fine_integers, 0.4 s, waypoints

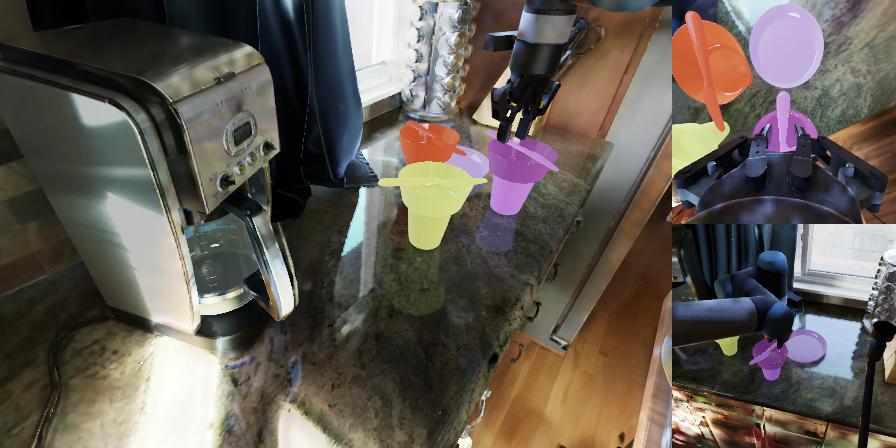R 453 -178 159, 0 0 -100, -44 -90 0, 36. Camera 260 529 431, 54 -59 -60, -74 -67 -1
45265,-17808,15940,-30567,7131,24,3556

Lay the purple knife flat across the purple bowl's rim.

45349,-17920,23237,-30569,7132,14,7557
